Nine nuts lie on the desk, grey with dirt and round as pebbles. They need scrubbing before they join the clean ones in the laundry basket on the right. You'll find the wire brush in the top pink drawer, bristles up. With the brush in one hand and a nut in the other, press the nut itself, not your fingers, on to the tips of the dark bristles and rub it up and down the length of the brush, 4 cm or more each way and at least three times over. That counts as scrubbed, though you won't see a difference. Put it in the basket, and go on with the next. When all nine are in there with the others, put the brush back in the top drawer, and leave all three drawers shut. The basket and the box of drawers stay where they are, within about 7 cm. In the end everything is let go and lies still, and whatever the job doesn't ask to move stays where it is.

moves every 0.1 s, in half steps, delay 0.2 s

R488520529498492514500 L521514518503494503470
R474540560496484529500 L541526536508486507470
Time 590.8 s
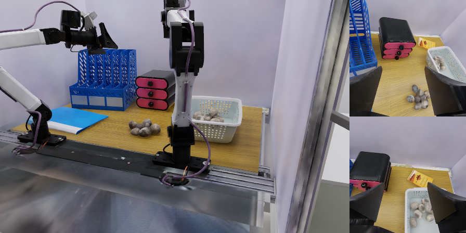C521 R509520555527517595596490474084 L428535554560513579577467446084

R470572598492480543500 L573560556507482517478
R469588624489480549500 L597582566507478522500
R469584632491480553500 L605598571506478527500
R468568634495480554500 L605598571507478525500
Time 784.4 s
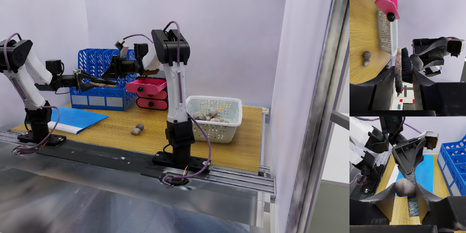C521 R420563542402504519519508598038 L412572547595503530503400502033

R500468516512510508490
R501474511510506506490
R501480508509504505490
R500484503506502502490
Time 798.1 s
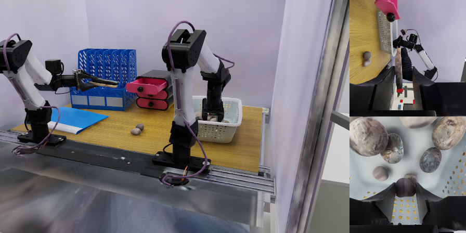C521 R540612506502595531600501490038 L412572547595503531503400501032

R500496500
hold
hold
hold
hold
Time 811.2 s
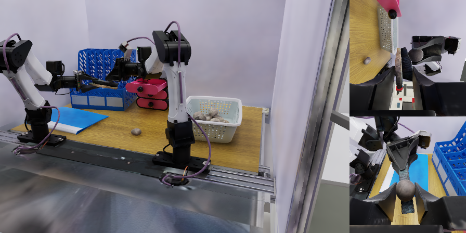C521 R425565543403503525525506597034 L412573546596504529503400503033

R457522500488492495490 L499492504
R449522503488490495490 L500494503
R446522495488490495490 L503496500
R450524493490490496490 L503496497
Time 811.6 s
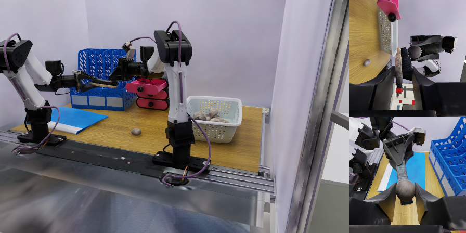C521 R426565545403503526526506596034 L411572547595503531503400503032

R451524495490490496490 L503496497
R452524498490490496490 L501496498
R453526496490490496490 L501498498
R453526493490490496490
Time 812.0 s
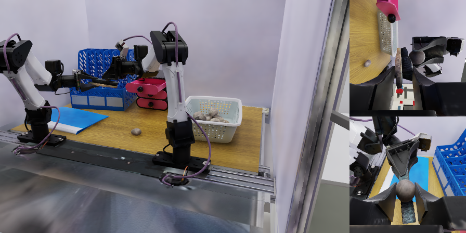C521 R418563546402502521521504598034 L411572547595503532503400502032

R506538487485500492490
R555550479479510490490
R588556476477516490490
R606558476474520488490
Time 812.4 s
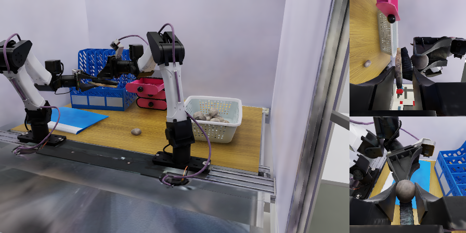C521 R413562546402500518518503598033 L411572547595503531503400502032

R606558492474522488490 L496498507
R595556495475522489490 L496498507
R536542495480510493490 L498498506
R486532498484498494490 L499498504
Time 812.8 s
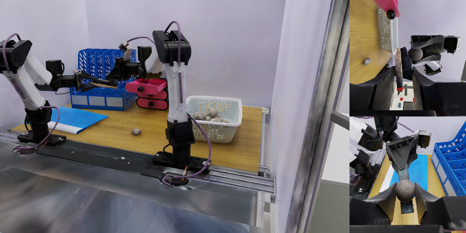C521 R425564543403502525525505597033 L412572546596503529503400502032

R459526501486492495490
R451524505488492495490
R447526496488490495490
R448526492488490495490 L504502495
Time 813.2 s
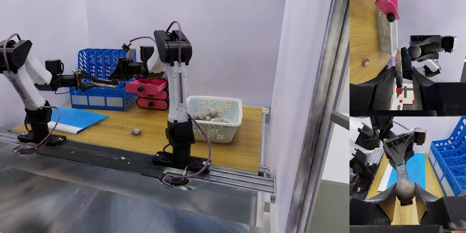C521 R426564545403502526526505596034 L411572547595503531503400502032

R450526493488490495490 L502502494
R451526495488490495490 L501504496
R453526496488492495490 L500504497
R454526495490492496490 L500504497
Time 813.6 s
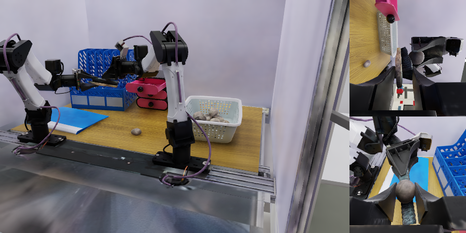C521 R419563545402502521521504598034 L411572548595503532503400501032

R506538490484502494490 L500504497
R557550483479512490490 L500504497
R591556481477518490490 L501504498
R608560480474522488490 L500502500
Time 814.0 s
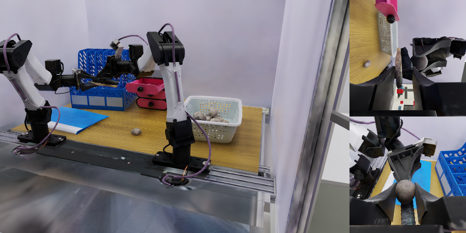C521 R413562546401501517517503598033 L411572548595503532503400501032

R607558493472524489490 L497502503
R595556495474522490490 L497500503
R537542498478510492490 L497500503
R487530499484498494490
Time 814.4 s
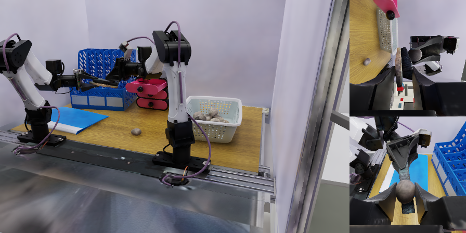C521 R425564543403502524525505597033 L412572546596503529503400501032

R459526501487492494490
R451522505488492495490
R449524498488490495490
R450524496490490496490 L503502497
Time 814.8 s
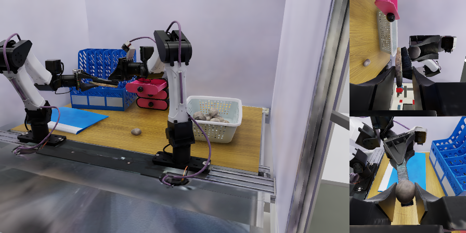C521 R426565544403503526526506596033 L412572547595503531503400502032

R452524498490492496490 L504502495
R453524499490492496490 L503502497
R453522496490492496490
R454522495490492496490
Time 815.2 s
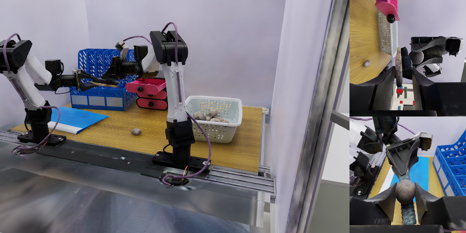C521 R419564545402502521521505598033 L411572548595503532503400502032

R477528496488496495490
R500532497487502494490
R510534498485504492490
R510534498485504492490
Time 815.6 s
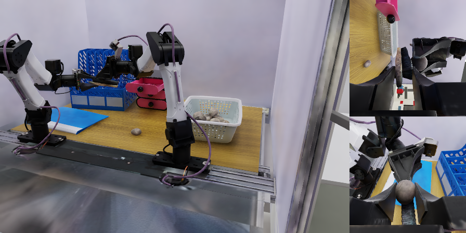C521 R412563546401501516516503599033 L411572548595503532503400501032

R510534498485504492490
R510534498485502492490
R510534495485502492490
R510534495485502492490
R507532495487502494490
R507532492487502494490
R505530494487500494490
R504528493488500495490
R504526495488500495490 L499496502
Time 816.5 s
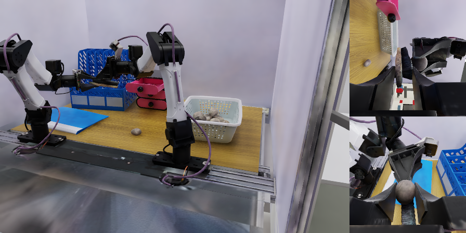C521 R412563545401501516517504599033 L412572547595503531503400502032

R501524496491500495490 L499496502
R522508493493504496490
R542492492496508499490
R569486488496514499490
R592482495496518499490 L496496505
R604476503500522500490 L498498506
